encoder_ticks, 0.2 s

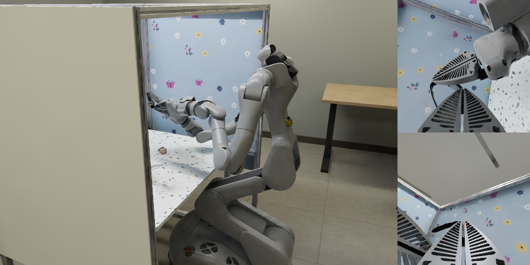R joints -53 -6 -22 -57 25 62 33, 602 -1 357, 51 53 67, 57 -80 19, 2. L joints 67 33 42 -146 71 49 -39, 561 20 297, 94 -31 -16, -23 -20 -95, 1. Camera -299 1606 812, 34 -87 -34, -93 -37 0
1442,1980,1796,1395,2330,2758,2429,2,2808,2429,2529,381,2861,2601,1599,1

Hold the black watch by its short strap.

1400,2010,1804,1340,2371,2699,2429,0,2809,2363,2589,412,2956,2657,1608,0
